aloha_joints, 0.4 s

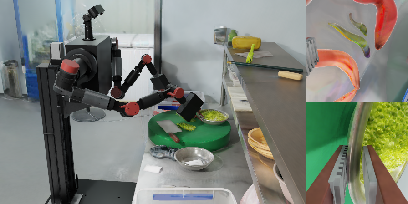R joints 156 -108 -126 -38 25 56 -88, 600 69 114, 58 41 -70, 57 40 72, 11. L joints -97 -115 92 -140 25 110 -17, 397 396 123, 53 0 -85, 50 -81 32, 70. Camera 527 -1774 875, -10 93 -34, 99 11 0
[-1.685, -2.011, 1.599, -2.436, 0.431, 1.923, -0.300, 1.00, 2.717, -1.881, -2.193, -0.671, 0.430, 0.972, -1.540, 0.16]

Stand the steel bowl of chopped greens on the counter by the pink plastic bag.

[-1.685, -2.011, 1.599, -2.436, 0.431, 1.923, -0.300, 1.00, 2.611, -1.788, -2.198, -0.929, 0.388, 0.978, -1.481, 0.00]
